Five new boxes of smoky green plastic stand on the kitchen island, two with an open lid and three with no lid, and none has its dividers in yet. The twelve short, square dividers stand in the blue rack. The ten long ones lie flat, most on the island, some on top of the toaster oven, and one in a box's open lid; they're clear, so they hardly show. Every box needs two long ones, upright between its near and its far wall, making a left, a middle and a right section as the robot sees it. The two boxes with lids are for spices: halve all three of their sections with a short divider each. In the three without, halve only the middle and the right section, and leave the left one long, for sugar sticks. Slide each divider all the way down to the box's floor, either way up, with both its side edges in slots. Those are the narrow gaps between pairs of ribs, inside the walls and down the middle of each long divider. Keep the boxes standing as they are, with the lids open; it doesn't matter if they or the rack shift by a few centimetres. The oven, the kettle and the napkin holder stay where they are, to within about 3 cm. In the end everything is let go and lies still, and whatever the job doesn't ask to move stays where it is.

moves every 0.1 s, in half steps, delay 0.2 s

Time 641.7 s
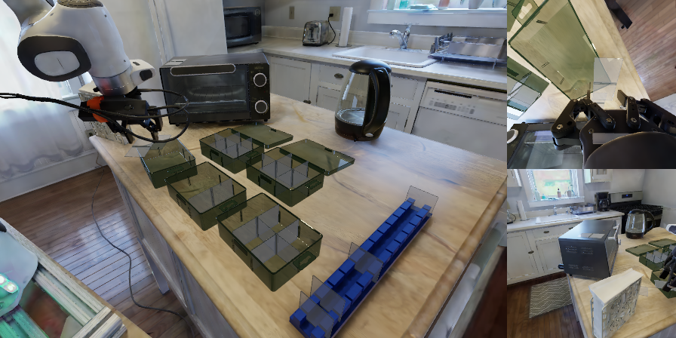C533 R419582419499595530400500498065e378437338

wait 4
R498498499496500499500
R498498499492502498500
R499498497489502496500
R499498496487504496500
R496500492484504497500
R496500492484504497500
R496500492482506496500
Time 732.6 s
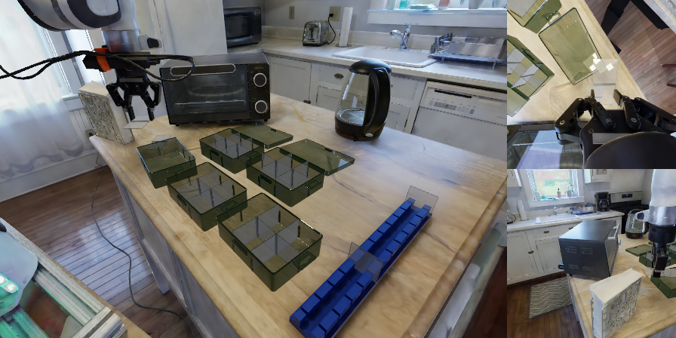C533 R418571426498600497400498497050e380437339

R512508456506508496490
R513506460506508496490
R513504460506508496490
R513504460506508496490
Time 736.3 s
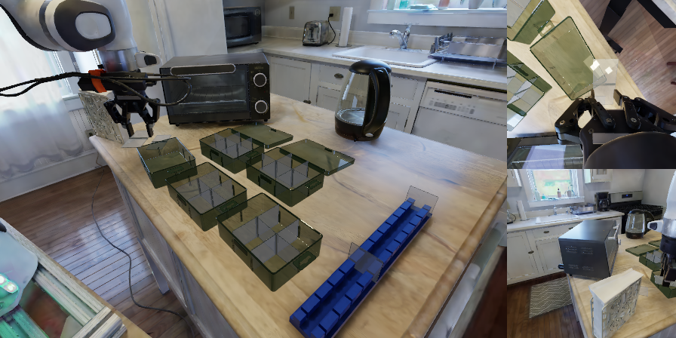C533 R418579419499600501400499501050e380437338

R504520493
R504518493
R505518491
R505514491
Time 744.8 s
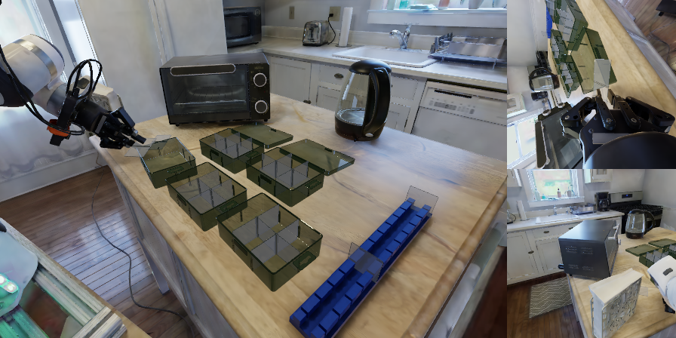C533 R418582418580560501440580500012e394444355

R496476492498502506491
R497486489495500509500
R504484487495500509500
R509478486495502509500
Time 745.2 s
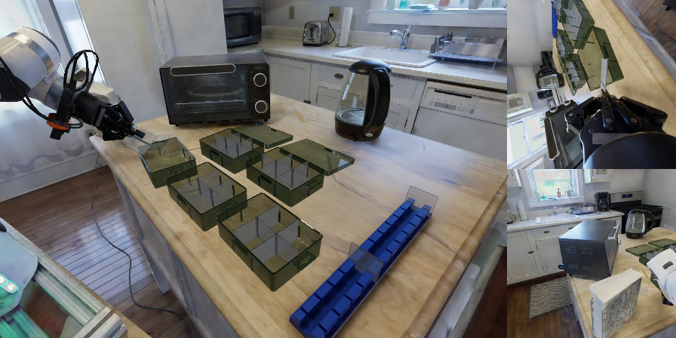C533 R419578420581559501441581502002e390442352

R507474485496502507500
R512468481498510514498
R516466476498516520498
R528468473500524527498
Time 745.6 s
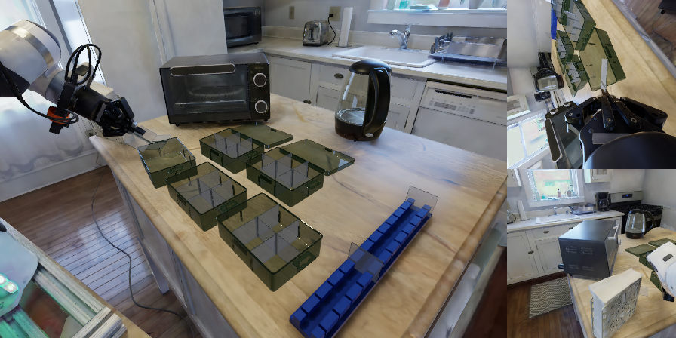C533 R420575419578562499438578503002e384440347

R536472472503528530498
R541480471508532534498
R541486469510534535498
R541490469512536535498
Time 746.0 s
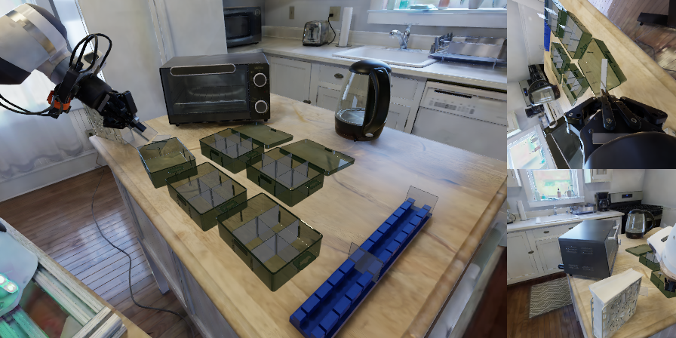C533 R424571415567573488428568514002e375438341

R539494471514536536498
R536496472517534537498
R536498474519534538498
R536498474520534536498
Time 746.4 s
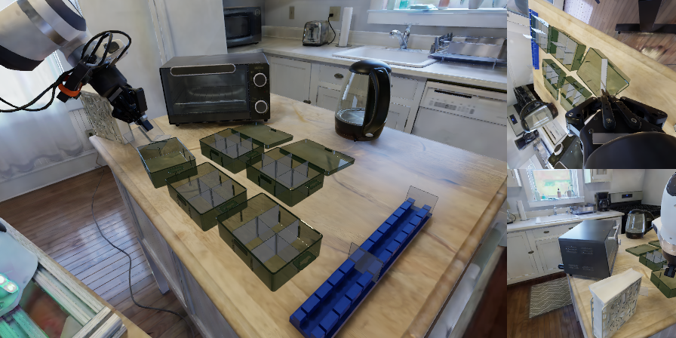C533 R430570411550584481423553534002e371437337

R535498476522534535498
R533500475524534531498
R533500475526536529498
R533502475527536528498
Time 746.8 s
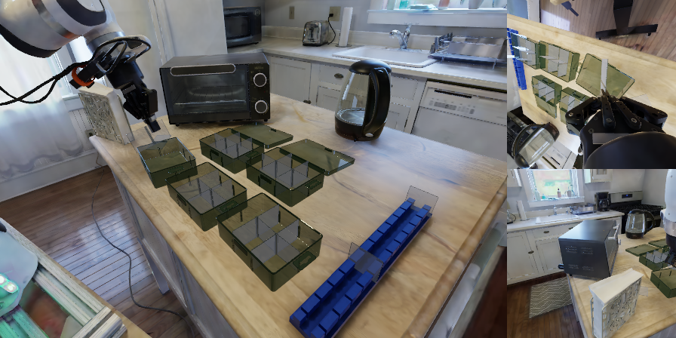C533 R435569408530594482424535554002e371437335

R533504475529536528498
R523506482521524519498
R522508484520520515498
R517512487519518512498
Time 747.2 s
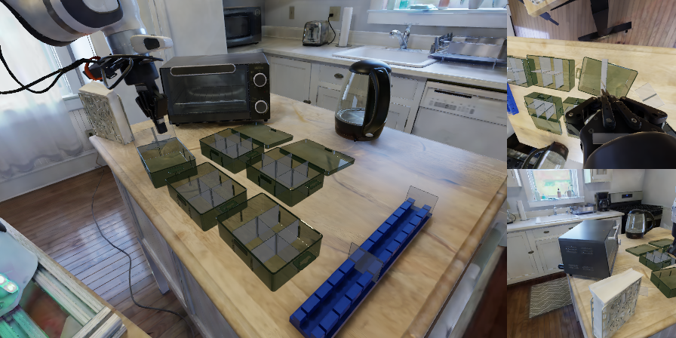C533 R440569404515598490432517572002e373437333

R517512487519518512498
R514512488515514511498
R514510490516514509498
R513512492516514509498
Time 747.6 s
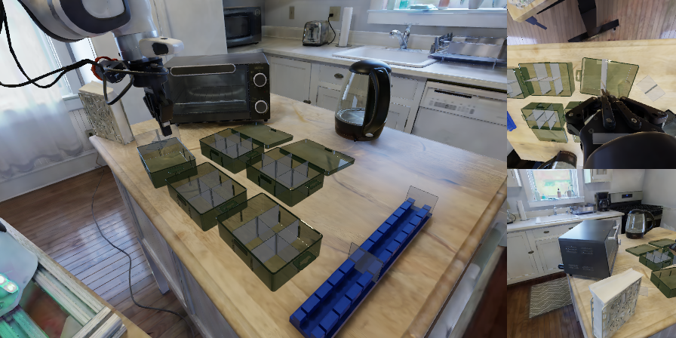C533 R443570402508600496439508579002e374436332

R514512490516514509498
R514514488516514509498
R511512491513510506498
R508512496509504505498
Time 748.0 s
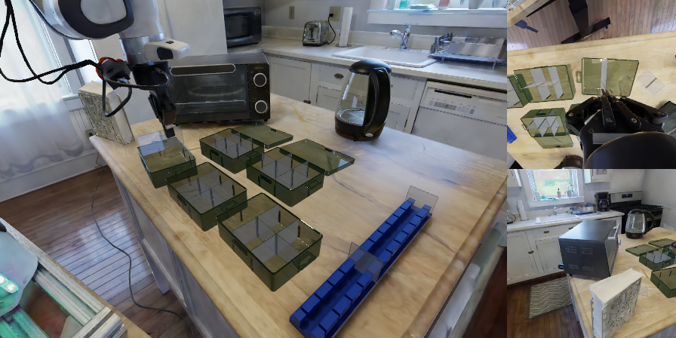C533 R445570401504600503446500584002e375436331

R503510499506502502498
R500510500
R500510500
R500508500
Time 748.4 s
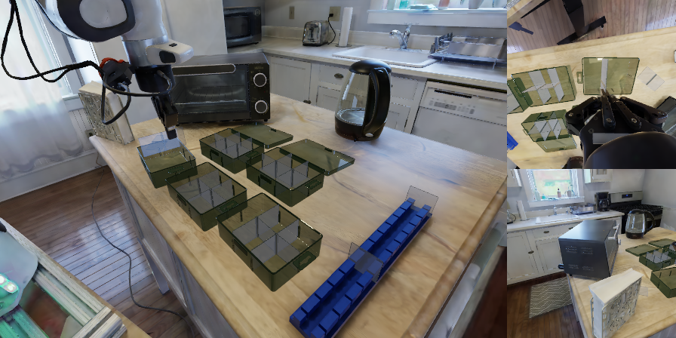C533 R446571401503600505448498585002e375436331

R503508499
R503506499
R502504501
hold
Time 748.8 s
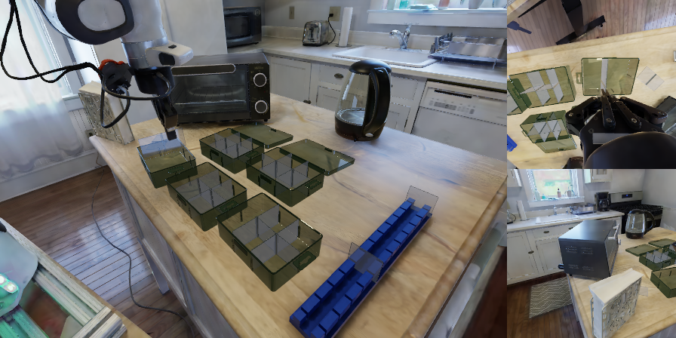C533 R446571401503600506448496585002e376436331

hold
hold
hold
hold
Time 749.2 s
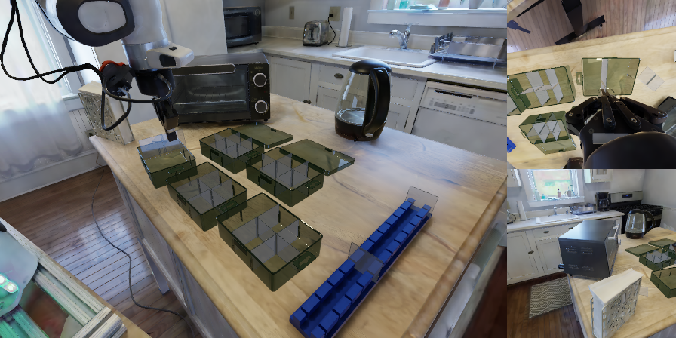C533 R446572401503600506448496585002e376436331

R503502503
R505504504
R505504504
R503504503
R503502503
R503500503
R504500501
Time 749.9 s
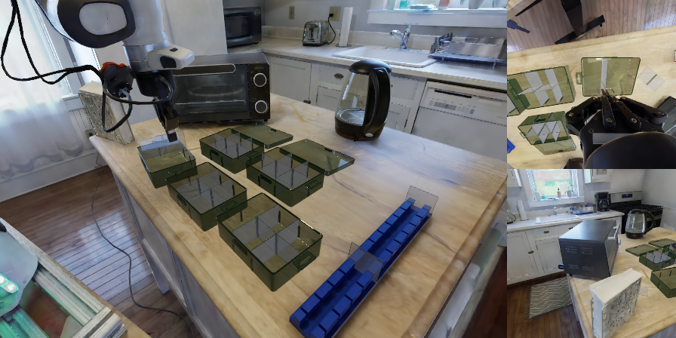C533 R446573401503600507448496585002e377436332

R504498501
R504498501
R504498501
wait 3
R501504498
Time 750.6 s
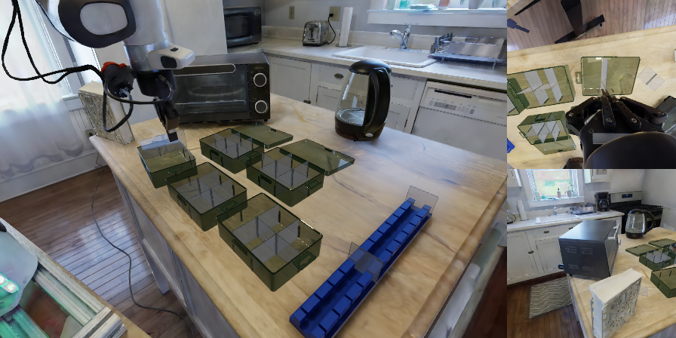C533 R446572401503600507448496585002e377436332

R501506498
R501506498
R500504500
hold
hold
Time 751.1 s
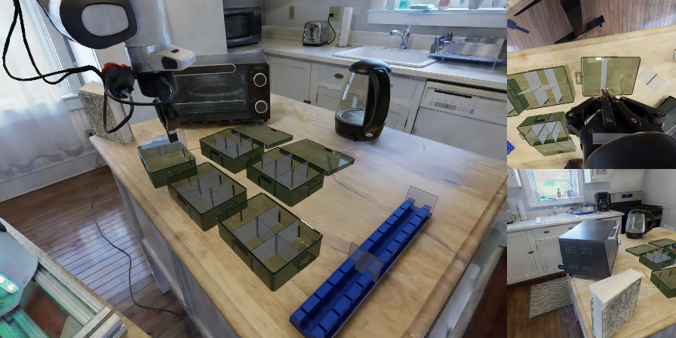C533 R446573401502600507448495585002e378436332

hold
R502504501
R500506500
R500506500
